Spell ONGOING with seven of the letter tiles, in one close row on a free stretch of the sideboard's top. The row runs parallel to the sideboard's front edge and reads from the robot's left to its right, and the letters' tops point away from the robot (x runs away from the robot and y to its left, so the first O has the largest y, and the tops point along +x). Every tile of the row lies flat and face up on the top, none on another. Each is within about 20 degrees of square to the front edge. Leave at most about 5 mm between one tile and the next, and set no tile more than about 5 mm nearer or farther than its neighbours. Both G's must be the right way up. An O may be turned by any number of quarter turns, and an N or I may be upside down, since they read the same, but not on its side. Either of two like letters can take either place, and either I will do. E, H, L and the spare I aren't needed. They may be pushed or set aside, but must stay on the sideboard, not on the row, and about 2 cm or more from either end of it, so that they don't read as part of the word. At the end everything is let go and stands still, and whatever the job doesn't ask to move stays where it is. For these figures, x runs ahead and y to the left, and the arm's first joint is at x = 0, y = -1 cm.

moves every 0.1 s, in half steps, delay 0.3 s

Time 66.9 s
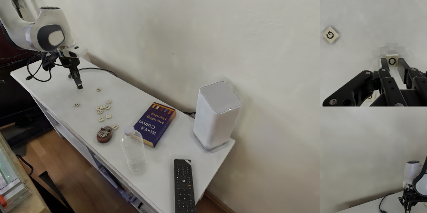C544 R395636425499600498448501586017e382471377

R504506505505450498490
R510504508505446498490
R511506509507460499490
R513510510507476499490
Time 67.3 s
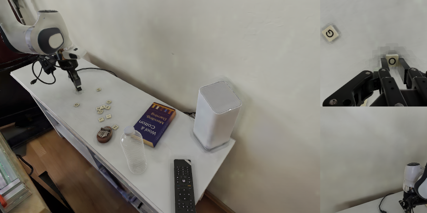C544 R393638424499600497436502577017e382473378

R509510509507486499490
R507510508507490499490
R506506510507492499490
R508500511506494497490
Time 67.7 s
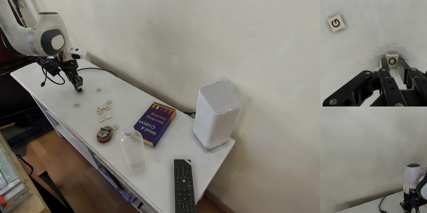C544 R393639423499600497424501566017e383474378

R509496512506494497490
R509496512506494497490
R509496512506494497490
R510496510506494497490
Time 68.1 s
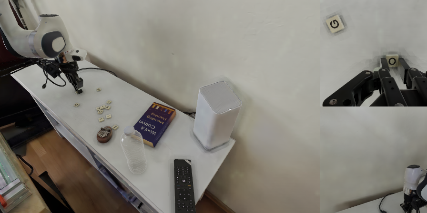C544 R393641423499600497424501565017e384475379

R507496508505496498490
R504498505
hold
hold
hold
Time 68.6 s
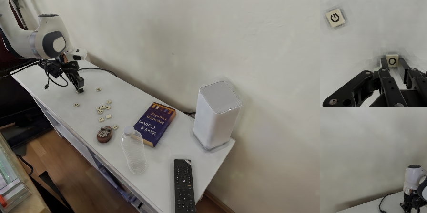C544 R394640425500600500422500563017e384475379

hold
R499498497500500500517
R499498497500500500517
R499498497500500500517
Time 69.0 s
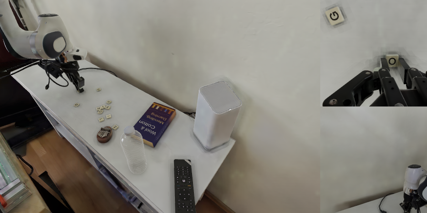C544 R394640425500600500422500563017e384475379

R499498497500502500508
hold
hold
hold
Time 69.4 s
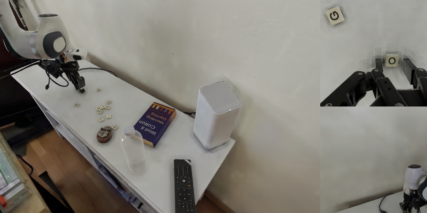C544 R394640425500600500422500562035e384475379

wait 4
R500474500
R500450500
R516430484500498500500
R532414463
R547424439496496503500
R559438423495492502500
R561452419495490502500
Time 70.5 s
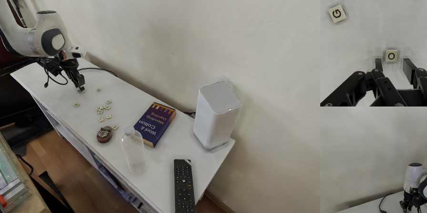C544 R396635425501600502423499563034e384471375

R559466418496490503500
R558472420496490503500
R556476428496490503500
R558478429499490502500
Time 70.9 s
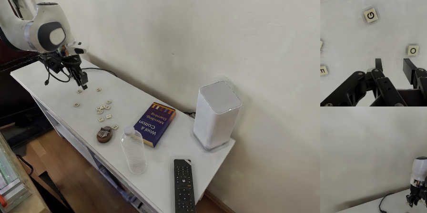C544 R406628414501600501422500563034e388464367

R558480432499490502500
R557482434499488502500
R559484435502488501500
R559488435502488501500
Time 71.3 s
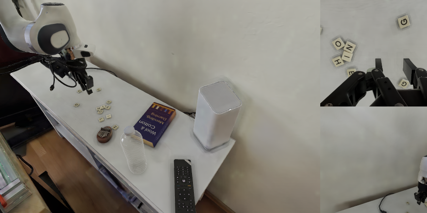C544 R414627404500600500422500562034e393462361

R558490436502490501500
R558494436502490501500
R560496437502490501500
R559498439502490501500
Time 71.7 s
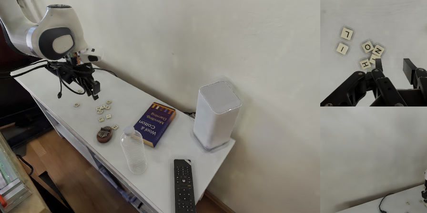C544 R424626394500600499420501560034e398461355

R562502438502490501500
R562508438502488501500
R562512443502488501500
R565522445502488501500
